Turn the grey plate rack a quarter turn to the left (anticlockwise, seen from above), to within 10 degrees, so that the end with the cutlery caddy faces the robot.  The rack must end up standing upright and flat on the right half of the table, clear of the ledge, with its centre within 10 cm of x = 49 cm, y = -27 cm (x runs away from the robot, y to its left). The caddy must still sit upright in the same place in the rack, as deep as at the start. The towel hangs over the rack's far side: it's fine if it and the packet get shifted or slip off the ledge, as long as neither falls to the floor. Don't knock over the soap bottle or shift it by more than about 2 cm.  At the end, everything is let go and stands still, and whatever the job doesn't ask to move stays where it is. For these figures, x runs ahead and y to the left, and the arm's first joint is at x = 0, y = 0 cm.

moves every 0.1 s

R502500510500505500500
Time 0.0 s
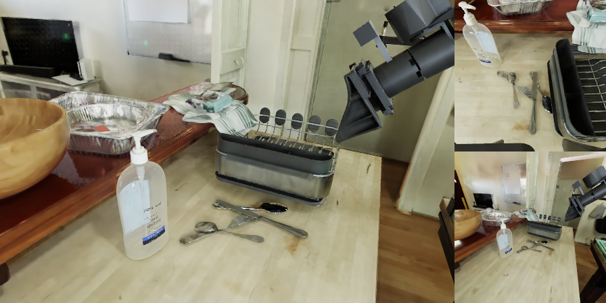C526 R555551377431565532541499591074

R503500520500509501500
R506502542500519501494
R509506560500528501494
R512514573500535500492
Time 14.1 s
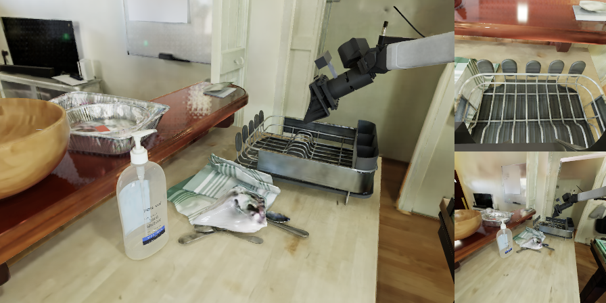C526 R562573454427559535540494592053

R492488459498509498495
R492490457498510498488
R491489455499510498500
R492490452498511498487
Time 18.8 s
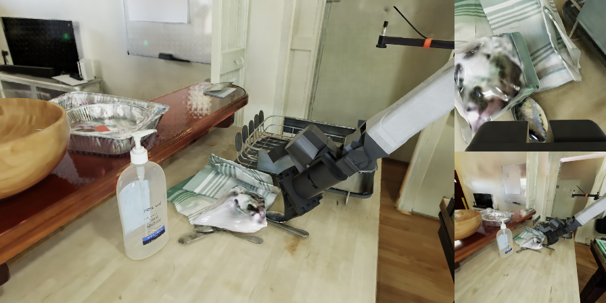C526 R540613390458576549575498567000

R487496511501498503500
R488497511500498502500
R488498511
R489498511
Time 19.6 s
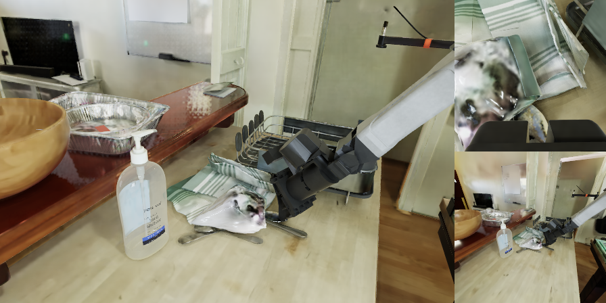C526 R537615393457576550575498566000

R492504507
R493504506
R494504506
R495506505
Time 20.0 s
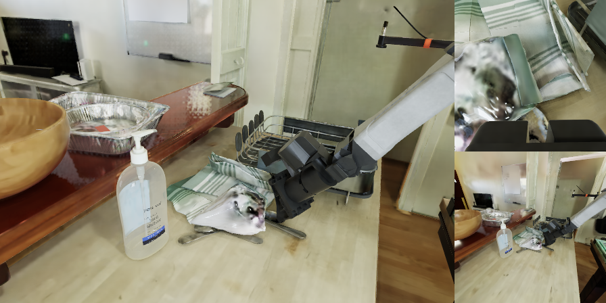C526 R536617393456575550575499567000

R500500500500500500500
R500500500
hold
R502500502
R502500504
R502501507
R503501512
R502501515
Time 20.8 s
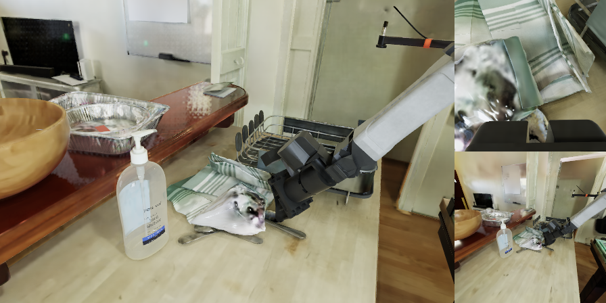C526 R535617394456574551575499566000

R502502519
R502502522
R502502519
R502504516
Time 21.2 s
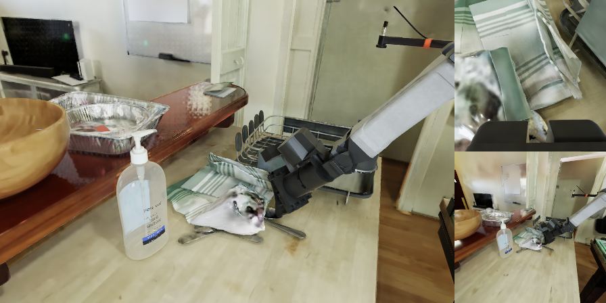C526 R536616398456574551576499565000

R502504515
R502505515
R502504514
R503504514
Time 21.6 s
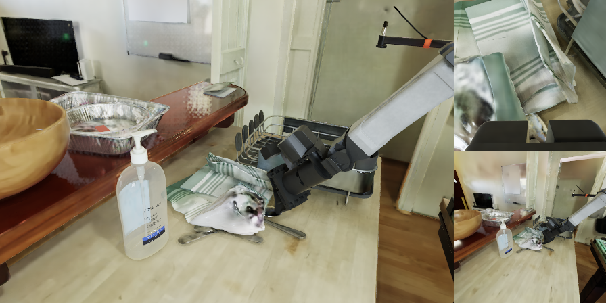C526 R536616401456574551575500566000

R503503514
R503503513
R503503510
R503503508
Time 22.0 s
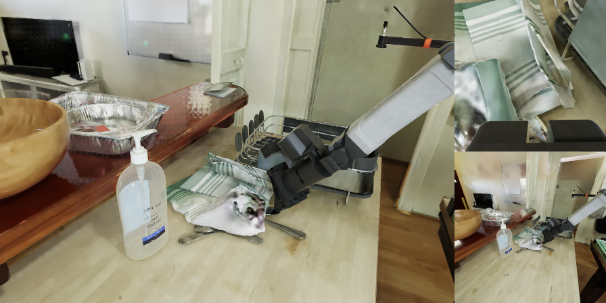C526 R536616402456574551575500566000

R502503507
R500500500500500500500
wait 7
R500492497
R500484495500502501500
R504468493
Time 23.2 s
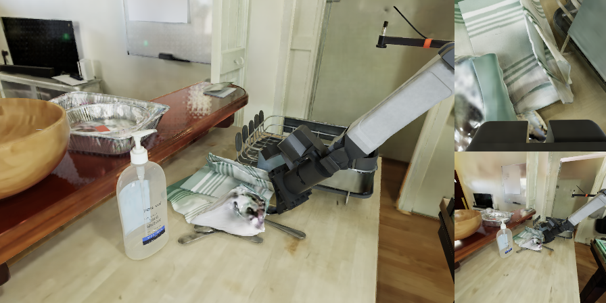C526 R537617402458576550575499566000

R503450494502502503500
R506431489504501505520
R507419485505500508520
R512420479505500508540
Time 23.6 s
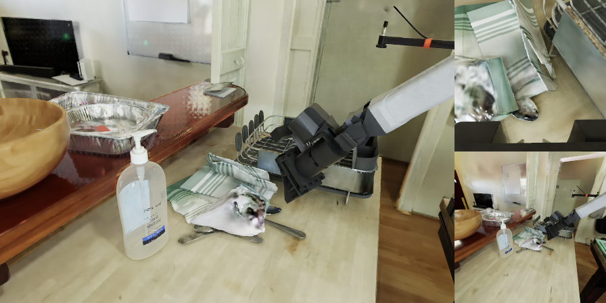C526 R543601397460577550576498565027

R519428476504501507540
R521446476502501505540
R519458479502501504520
R511472486502501504500
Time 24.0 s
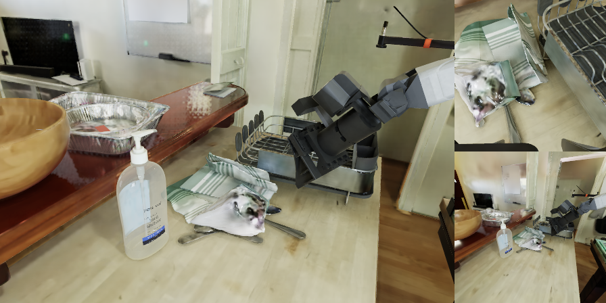C526 R549586390458575551576499565072

R505482492502501503500
R502489496501501503500
R502490497
R502490497
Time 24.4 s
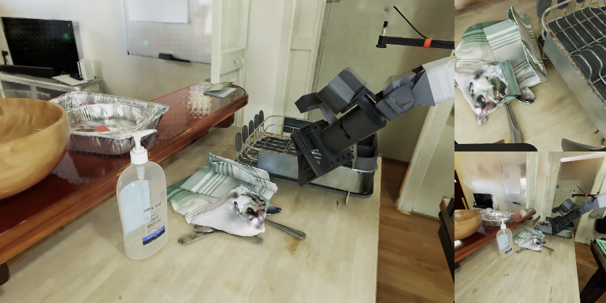C526 R550585390458575551577499564072

R502490497
R501491497
R500493498
R500497498
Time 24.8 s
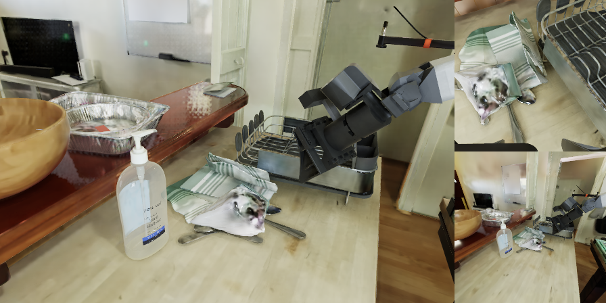C526 R550582389456573552577500564072

hold
hold
hold
hold
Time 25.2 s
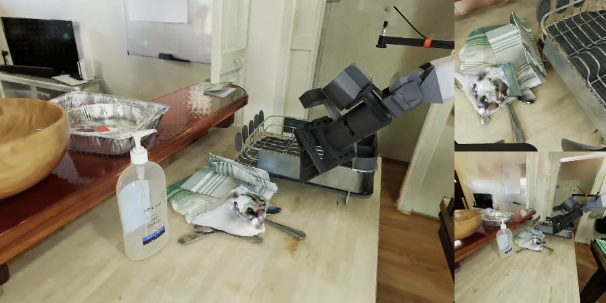C526 R550582389456573552577500564072

hold
hold
hold
hold
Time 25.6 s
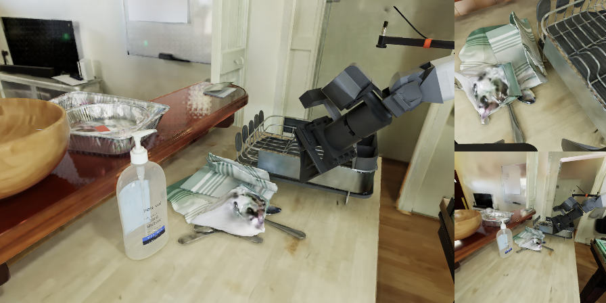C526 R550582389456573552577500564072

hold
hold
hold
hold
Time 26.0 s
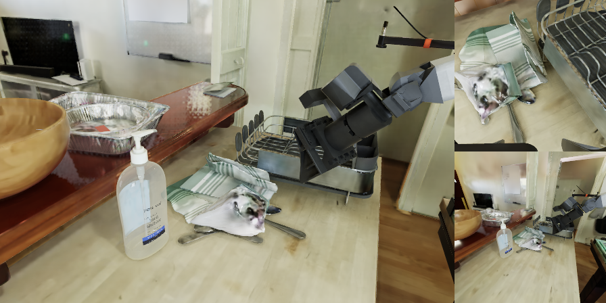C526 R550582389456573552577500564072

done
